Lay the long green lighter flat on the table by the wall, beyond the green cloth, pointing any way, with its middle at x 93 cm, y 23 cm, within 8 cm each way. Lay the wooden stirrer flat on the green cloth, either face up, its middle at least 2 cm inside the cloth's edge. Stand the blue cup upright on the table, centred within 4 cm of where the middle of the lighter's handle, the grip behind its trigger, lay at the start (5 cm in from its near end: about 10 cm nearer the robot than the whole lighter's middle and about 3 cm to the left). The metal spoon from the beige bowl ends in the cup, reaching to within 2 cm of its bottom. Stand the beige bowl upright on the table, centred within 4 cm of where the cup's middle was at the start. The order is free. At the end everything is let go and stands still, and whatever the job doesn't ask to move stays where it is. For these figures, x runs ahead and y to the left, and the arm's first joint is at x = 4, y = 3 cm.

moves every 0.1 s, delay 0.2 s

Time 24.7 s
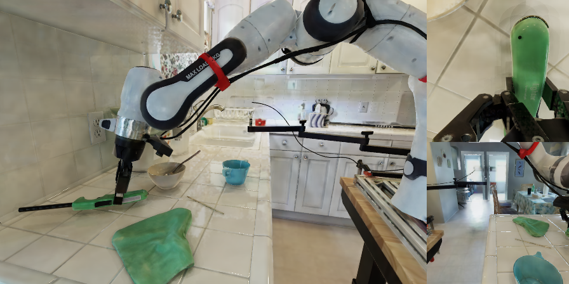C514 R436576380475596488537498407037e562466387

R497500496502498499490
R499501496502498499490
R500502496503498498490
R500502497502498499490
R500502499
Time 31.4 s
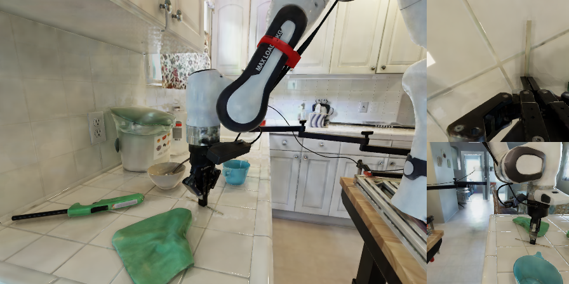C514 R494578384499600500435500424004e580433376

R501492499
R497482499
R496473496
R494464493
R493466493
R494472494
R495480496
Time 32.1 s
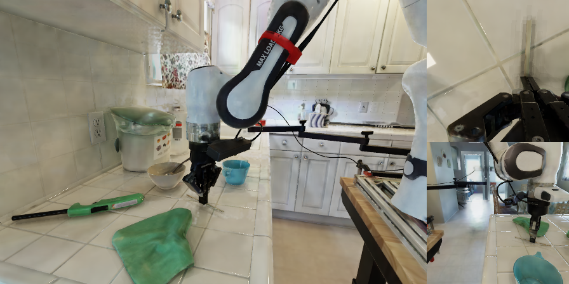C514 R494574383499600500435500424004e582432376

R496485497
R497488498
R496488498
R495488498
R495490498
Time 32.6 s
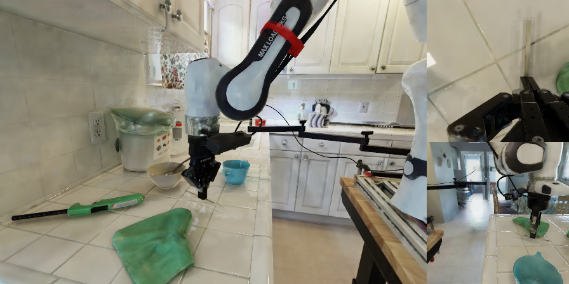C514 R494571382500600500435500424004e583430375

R497494499
R498499500
R500502501
R500503501
R500503501
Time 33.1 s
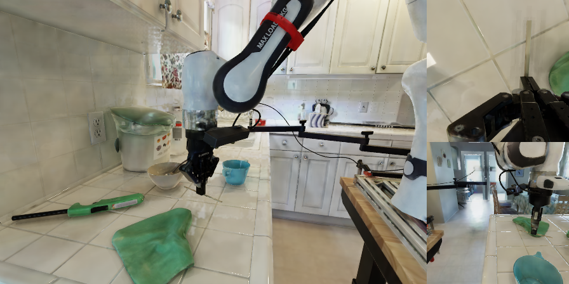C514 R493569382500600500435500424004e584429375

R500503501
R500503501
R500503501
R500503501
R499503501
R499502501
hold
R498500501
R498499501
R498499500
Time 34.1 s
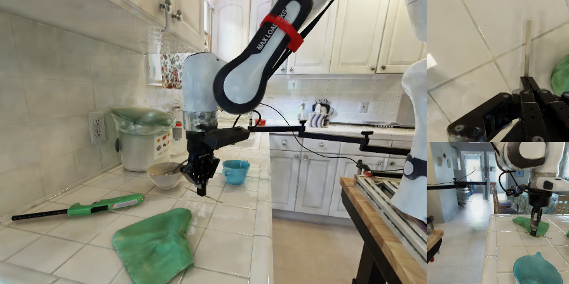C514 R492569381500600500435500424004e583430374

R498499500
R498500500
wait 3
R492498491501501501497
R486496482501503501497
R473493466501505500497
R464492452501507500497
R457492440501509499497
R452493434501511498497
R450499434501512497497
R448504436501512497497
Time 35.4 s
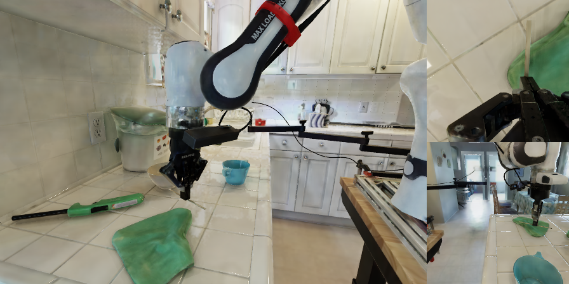C514 R478564362498600499428498431004e579435369

R457518452501510497497
R466531466501508498497
R479535483502505498497
R488533495502503498497
R493520500502502498497
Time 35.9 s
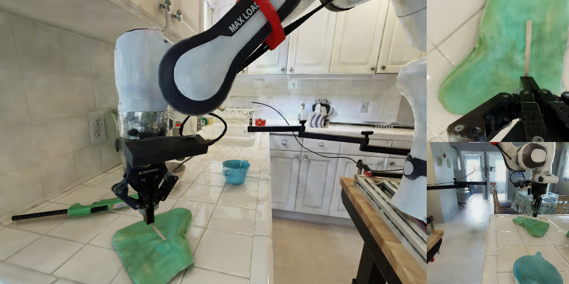C514 R466570346498600499422498438004e571445362

R495508501
R496500501
R498497500
R500498501
R502499500
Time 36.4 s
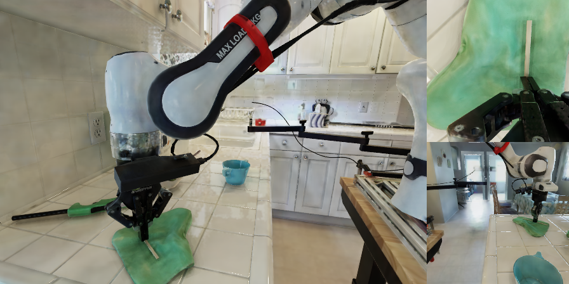C514 R464575346499600499421499439004e568451361

R502500500
R502501499
hold
hold
hold
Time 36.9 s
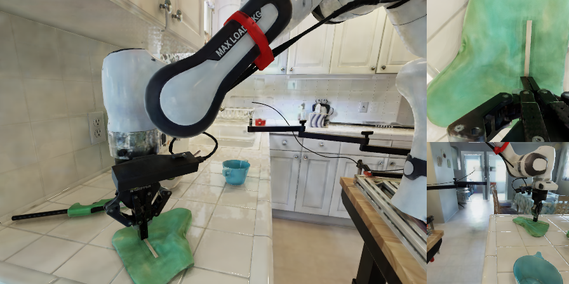C514 R465575345500600501421500439004e568451360

hold
hold
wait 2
R500499500500500500515
R500499500500500500515
R500499500500500500513
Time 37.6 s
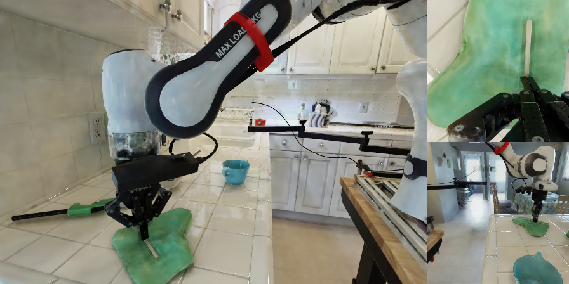C514 R465575346500600501421501439010e568451360

hold
R501485500
R501471501
R514458515501494499500
R528449530502488498500
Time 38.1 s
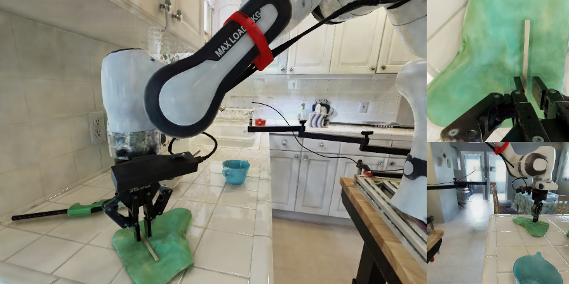C514 R464573345500600501421501439018e569449361

R549456552503480496517
R566466569505474495517
R577476579506470495513
R583481580507468495505
R583483577507467496500
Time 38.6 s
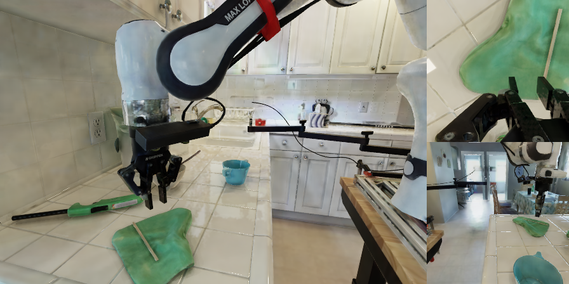C514 R477560365506600505436508423035e578436366

R582483574507467498500
R580483572507466499500
R580483571507466500500
R577484568507467501500
R574485564507467502500
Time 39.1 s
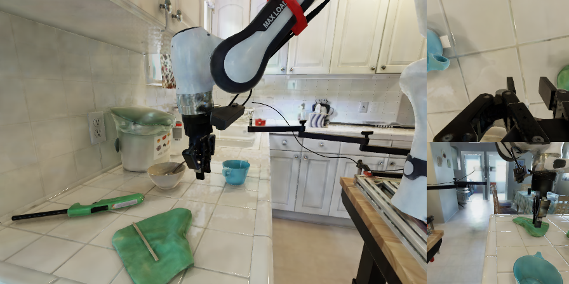C514 R502556395509598517468518407035e592423374

R558495546505474502500
R543505530503480503500
R525506511501486503500
R513504501500489503500
R506500497500492503500
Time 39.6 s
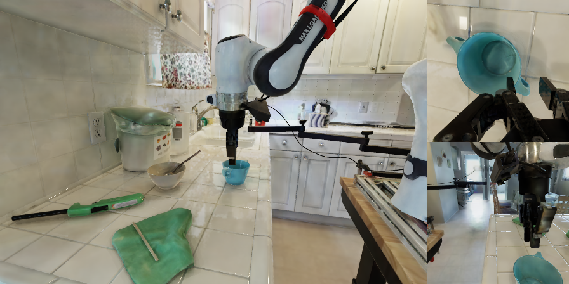C514 R518556412505597523488523404035e603417377

R503497497500493503500
R503496498501493503500
R503496498501493503500
R504496498500495502500
R504497498500497501500
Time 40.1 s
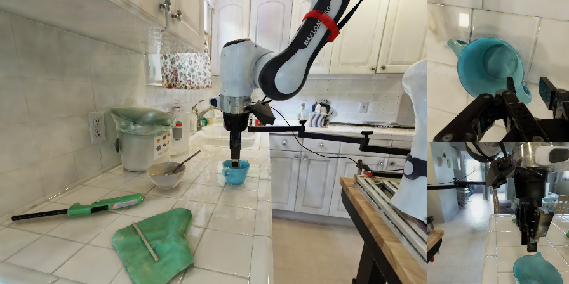C514 R519557411503597523492524403035e604416378

R503497499
hold
hold
hold
R498502500
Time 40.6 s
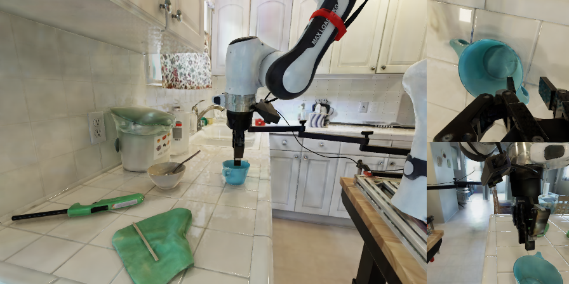C514 R520556411501597523494523403035e606416378

R499502501
R499502501
R499502501
R498502500
R498502500
R498502500
R499511503
R499520505
R499530508
R499535510
